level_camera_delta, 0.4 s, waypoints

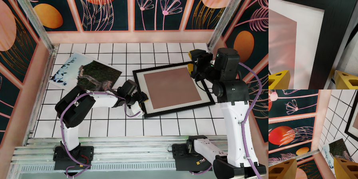R 237 562 467, -33 43 84, 14 90 -41, 45. L 54 918 442, 67 72 19, -66 69 -30, 53. Camera 948, 0 87 50, 100 0 0

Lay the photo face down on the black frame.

R500500500500500500499 L475498485493501515501
